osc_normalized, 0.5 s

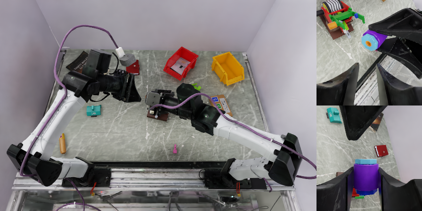R 252 30 267, 47 84 -28, 74 -20 65, 40. L 237 90 296, 33 -74 -58, -61 -64 47, 32. Camera -200 28 953, 52 -3 -85, 0 -100 3

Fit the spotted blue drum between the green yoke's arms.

[0.100, -0.028, -0.261, -0.222, 0.114, -0.123, 1.00, 0.077, 0.014, -0.129, -0.152, 0.318, 0.433, 0.31]
